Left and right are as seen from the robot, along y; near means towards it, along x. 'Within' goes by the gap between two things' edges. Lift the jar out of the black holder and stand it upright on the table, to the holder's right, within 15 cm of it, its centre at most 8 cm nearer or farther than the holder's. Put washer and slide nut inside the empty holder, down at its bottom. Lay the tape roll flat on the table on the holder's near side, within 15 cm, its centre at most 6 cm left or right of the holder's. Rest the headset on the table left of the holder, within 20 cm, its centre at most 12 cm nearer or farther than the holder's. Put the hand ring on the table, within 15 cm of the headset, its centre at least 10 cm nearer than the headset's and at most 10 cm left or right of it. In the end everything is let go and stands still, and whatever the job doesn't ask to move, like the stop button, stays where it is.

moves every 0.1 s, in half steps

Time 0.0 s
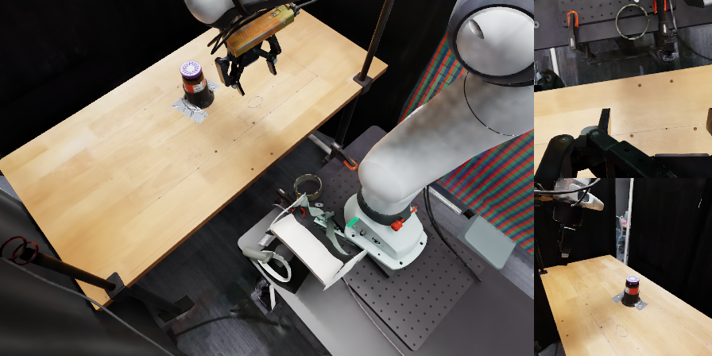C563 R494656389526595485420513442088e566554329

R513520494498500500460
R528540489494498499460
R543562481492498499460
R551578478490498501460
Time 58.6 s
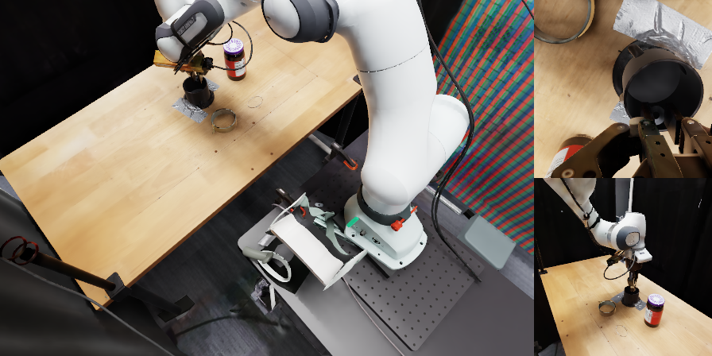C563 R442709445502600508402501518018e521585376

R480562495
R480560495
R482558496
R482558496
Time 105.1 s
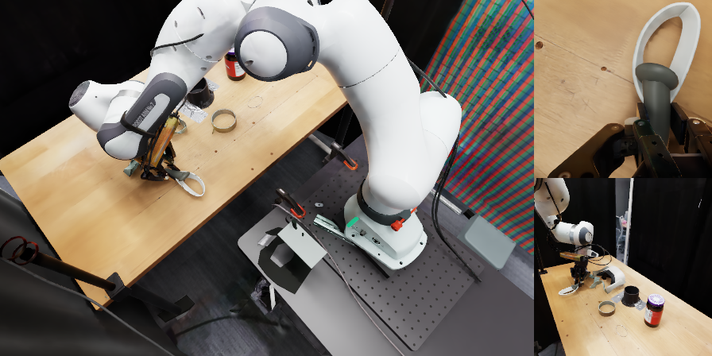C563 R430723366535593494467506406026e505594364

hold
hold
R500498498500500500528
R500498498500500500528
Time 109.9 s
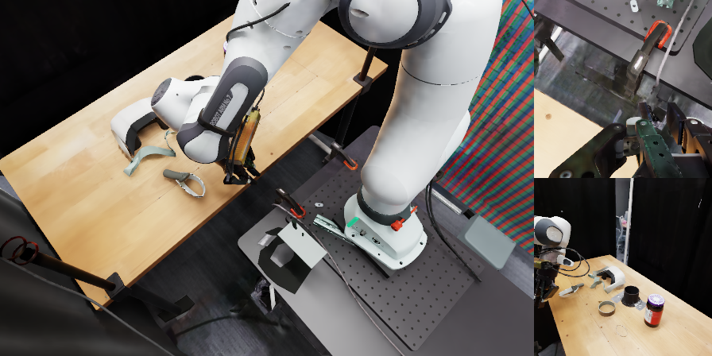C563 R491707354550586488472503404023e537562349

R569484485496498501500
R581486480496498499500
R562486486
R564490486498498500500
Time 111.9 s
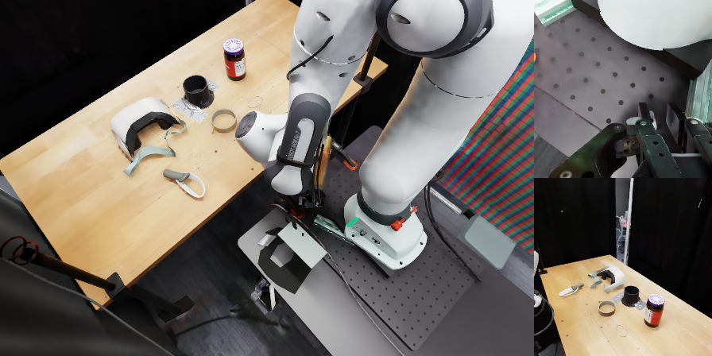C563 R537721343555583486475500403023e545558343

R500524502
R498522502
R498522502
R498522502
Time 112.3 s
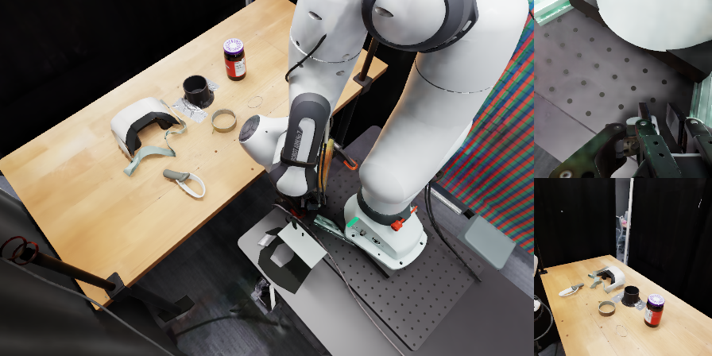C563 R538723343555582486475500403023e543559346

R496518501
R494512503
R489508505
R487506506
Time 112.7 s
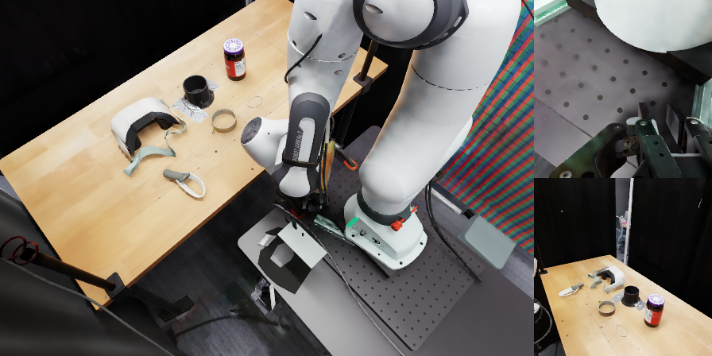C563 R539725342555582486475500403023e542560348

R487506506
R487506506
R487504504
R490504503
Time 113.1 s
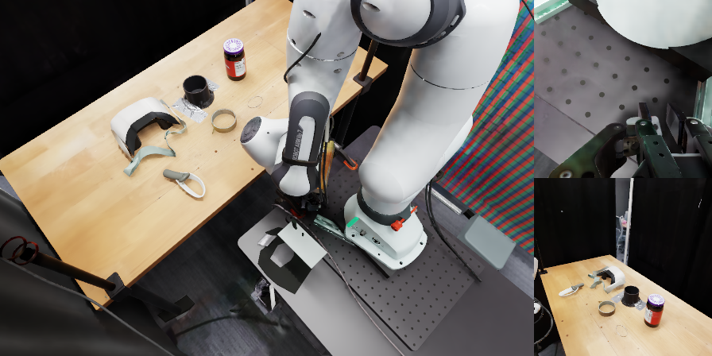C563 R538725343555583486474501403023e541560349

R492502501
R496500499
hold
hold
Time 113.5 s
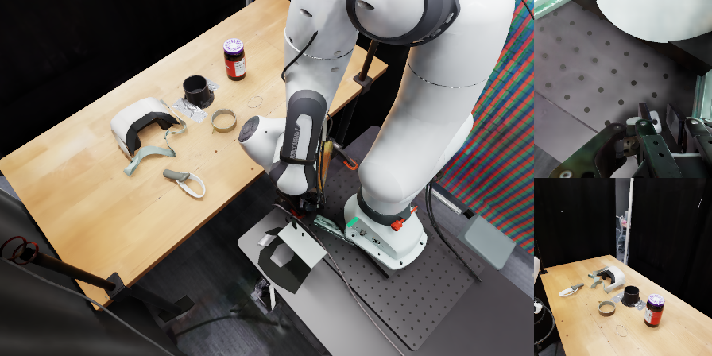C563 R537726343554583485474500404023e540561350

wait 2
R500500502
R500504502
R500506502
R500506502
R500506500
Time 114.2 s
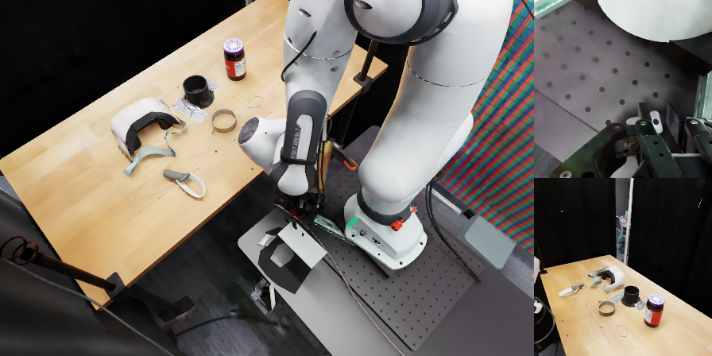C563 R537726344555582486475501403023e540561351

R500506502
R500506502
R498506502
R498506502
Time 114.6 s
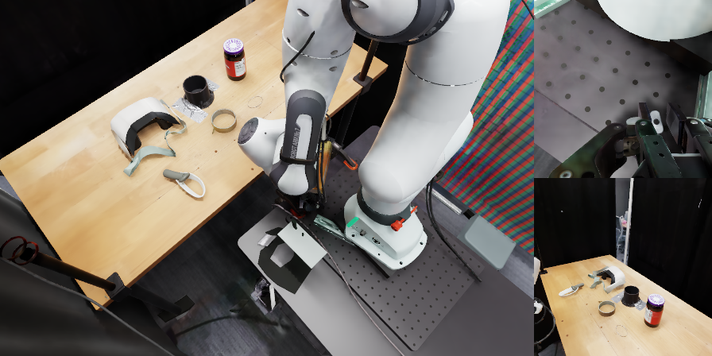C563 R537726344555582486474501403023e539562351

R498506500
R500506500
R500504500
hold
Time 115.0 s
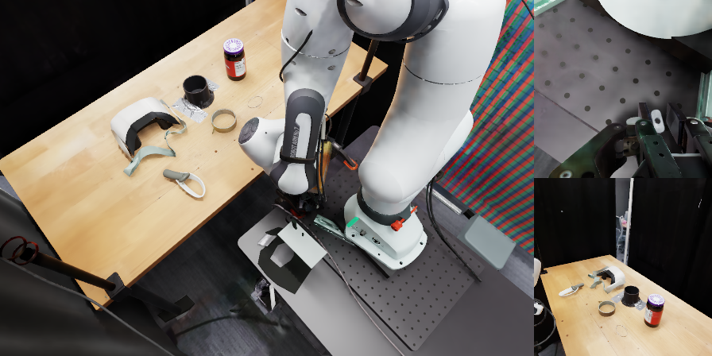C563 R537727344555582485474500403023e539562353

R500502500
hold
hold
hold
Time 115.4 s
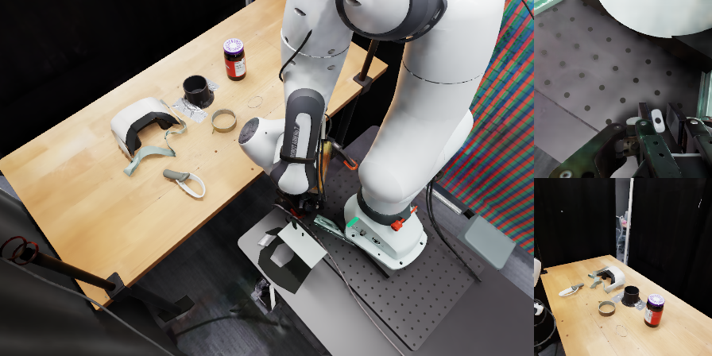C563 R537727344555582485474500403023e538563353

hold
hold
R500502500
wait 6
R498494498
R498488498
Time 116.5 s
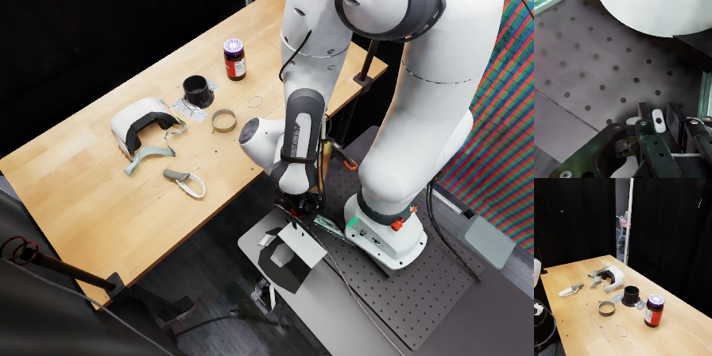C563 R537728344555582485474500403023e538563353

R498488498498498500477
R498488498498498500477
R498490498498498500480
R500490498498498500490
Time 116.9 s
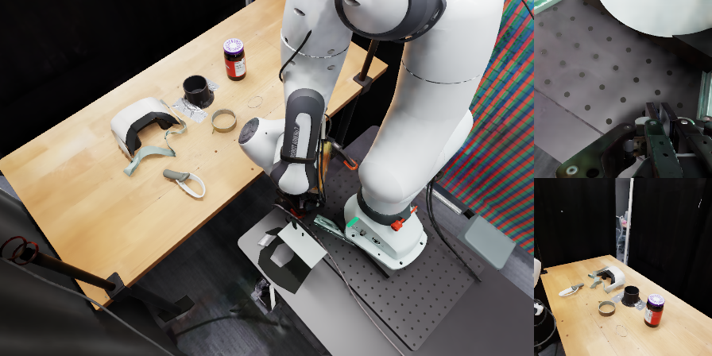C563 R537728344555582485474500403009e538563353

R500490498498498500491
R500490498500498500491
R500490500500498498491
R504490502
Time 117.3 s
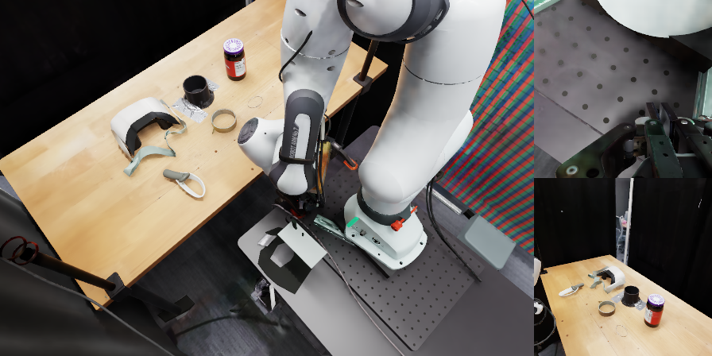C563 R537727343555582485475500403009e539562352

R504494502
R502496502
hold
hold
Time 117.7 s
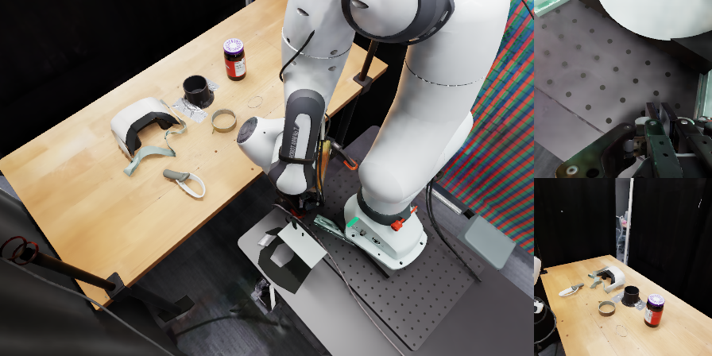C563 R537726344555582486475500403009e540561351

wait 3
R494478501
R488454502
R472426515
R460408527
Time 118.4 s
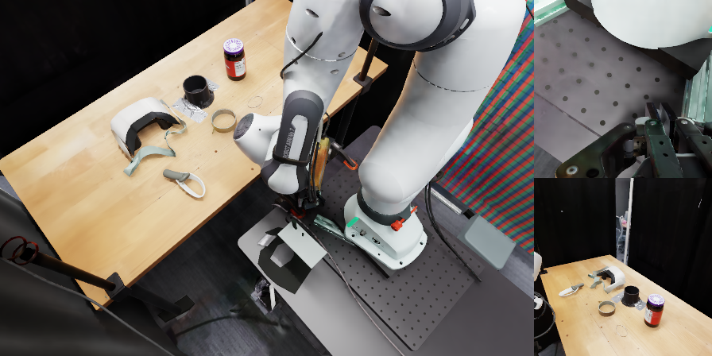C563 R536720342557581483474498403009e544559345

R445404549505498509491
R434406562506496513491
R428430571506496515491
R428450575504494515491
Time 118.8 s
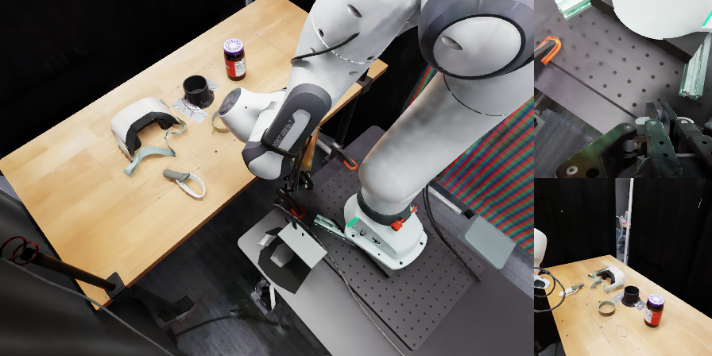C563 R527709349553584487476500403009e555555333

R432468578502496514491
R454484563499498510491
R453492569499498508491
R450496574499496508491
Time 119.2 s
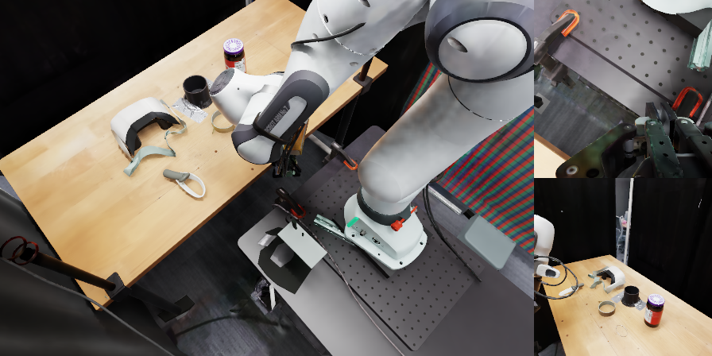C563 R519704357547588489478499402009e557555331

R439498583501496510491
R449504568499498508491
R446508572499498510491
R442510577499496510491
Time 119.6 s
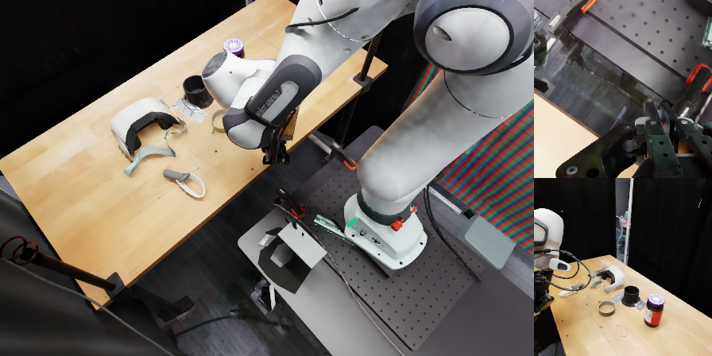C563 R510701366542590491480499402009e555555335

R433510586500496512491
R444514572501498510491
R444516575499498510491
R439516579500496512491
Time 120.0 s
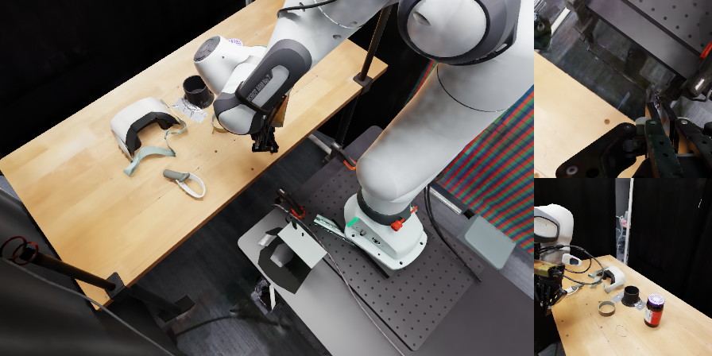C563 R502700374537593492482499402009e553556339

R432514590500496514491
R446516576501496510491
R446516578501496510491
R441518581501496510491
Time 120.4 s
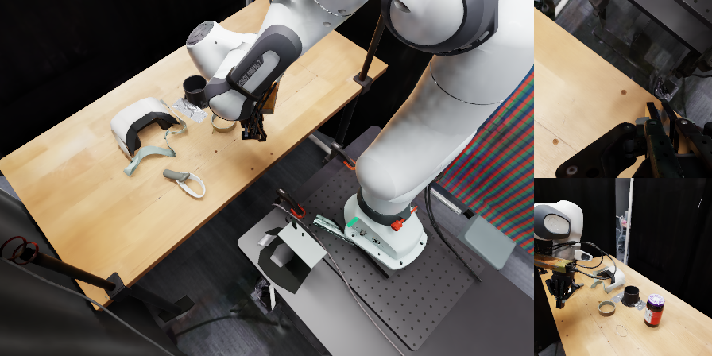C563 R494699382532595493485498401009e550557343

R434516590500496512491
R448520578501498510491
R447520582501498510491
R443522585500496512491
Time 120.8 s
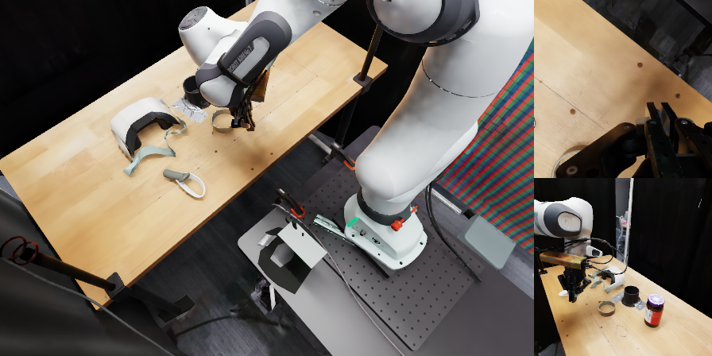C563 R486698390526596494487498401009e548558348

R435520595502496514491
R449522580503496510491
R449522584503496510491
R444522588503496510491
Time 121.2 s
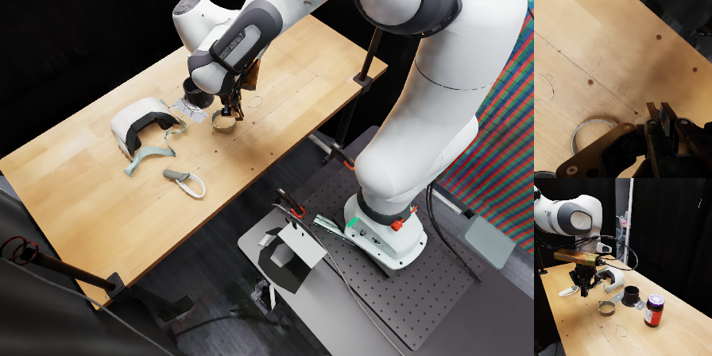C563 R479697397521598495489498401009e546560352

R435520597502496512491
R451524582501498510491
R451526586501498510491
R446526590503496510491
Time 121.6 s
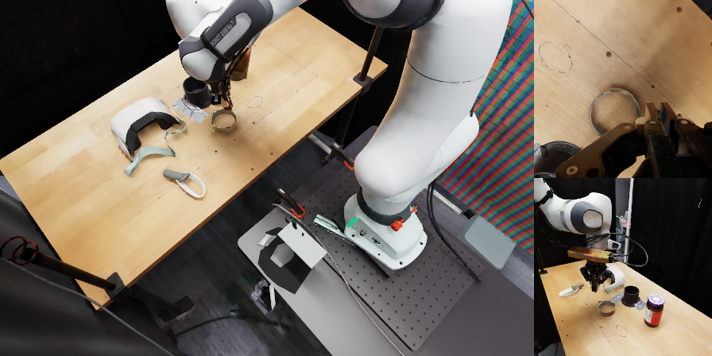C563 R471695406515599496491498400009e543562357

R439524599502496512491
R453526585503498510491
R450528588503498510491
R448530592503498510491
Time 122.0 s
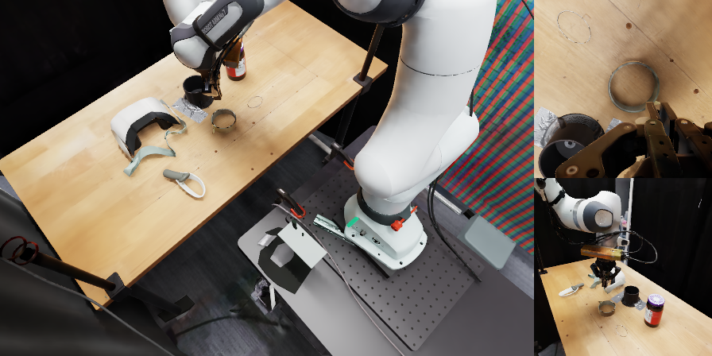C563 R463694414510600497493498400009e541565362

R439528599502496512491
R455530587503498510491
R452532589503498510491
R450532594503498510491
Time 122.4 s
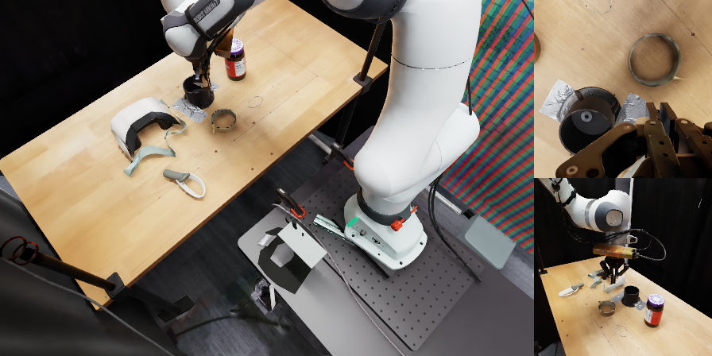C563 R453692423503600498496498400009e538569368

R441530601502496512491
R457532587503498510491
R456546589503498510491
R452556591502498512491
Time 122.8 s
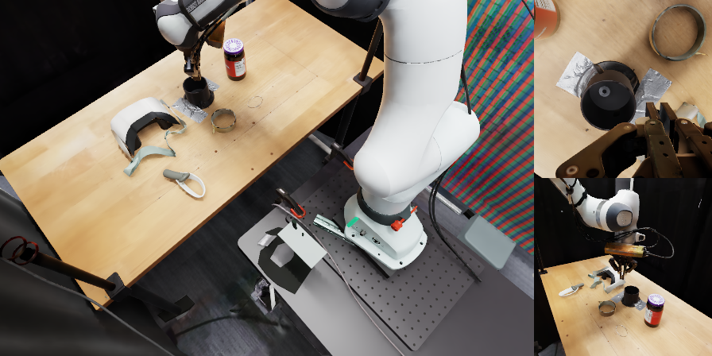C563 R445692431497600499499499400009e535573373

R457558583502498512491
R466574576503500508491
R473588567
R482602558
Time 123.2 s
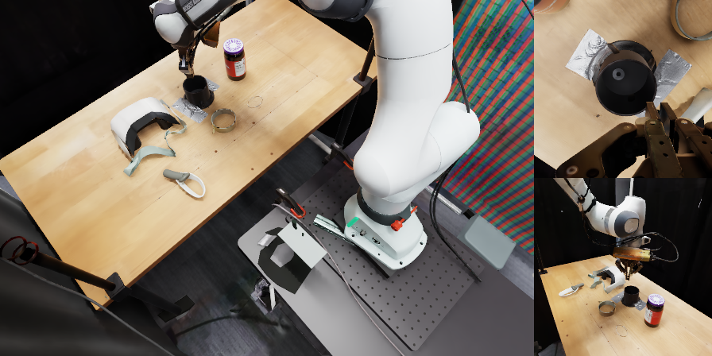C563 R439697437492600499500499400009e532579378

R489610551
R496594544
R499588540
R501582536
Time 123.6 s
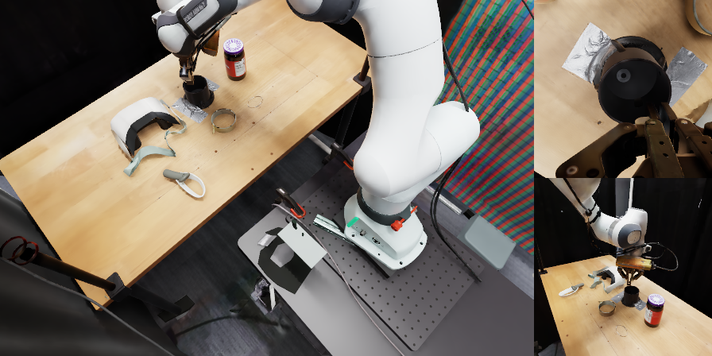C563 R438705439492600498500498400009e529584382

R504578535506502499491
R506570533506502499491
R508566533506502497491
R508562533504504497491
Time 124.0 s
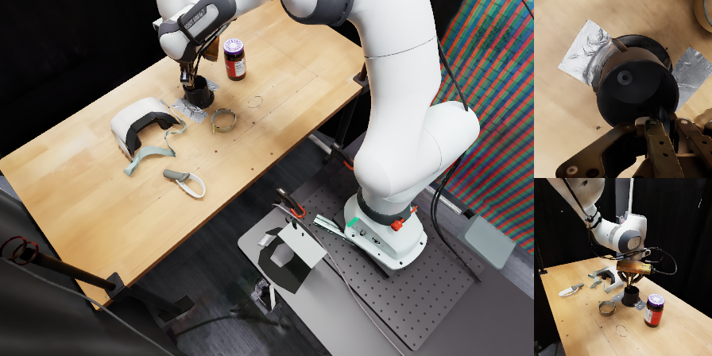C563 R437710439491600497501498400009e528587384

R508562533506504497491
R510562534506504499491
R510562532506504499491
R510562532506504497491
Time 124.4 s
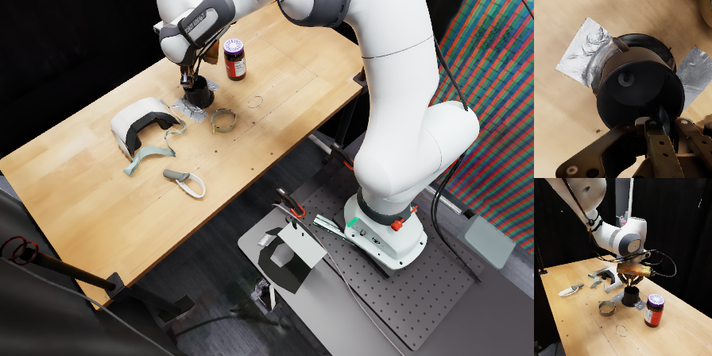C563 R436713439491600497501498400009e527588385

R512558532504504497491
R510554532504504497491
R510548530506504497491
R510544530506504497491
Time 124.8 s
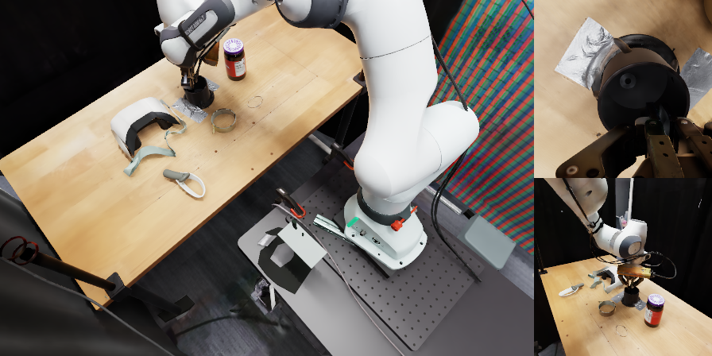C563 R436715440491600497501497400009e526590386

R513542528506504497491
R513542528506504497491
R511538524504504499491
R506528517
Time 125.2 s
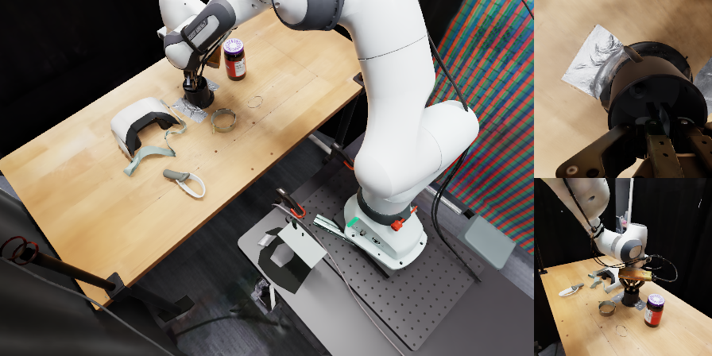C563 R438719442493600500500500400009e525592386

R501514508
R498500504
R498494500
R500492498
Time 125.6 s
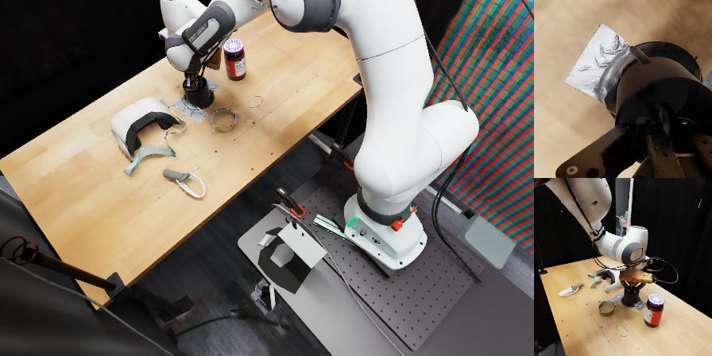C563 R437721444492600500500500400009e525594387

R502494496
R504496497
R506496497
R506496497
R506496497
R506496497
R506496497
R506496497
R506496497
R507498495
R506498497
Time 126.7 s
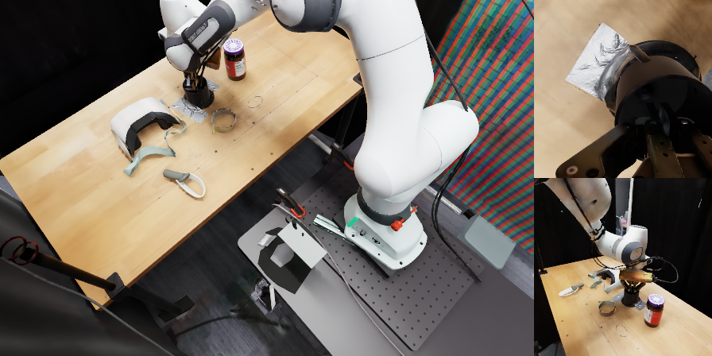C563 R437720443492600500500500400009e525593387

R504500497
hold
hold
R500500500500500500514
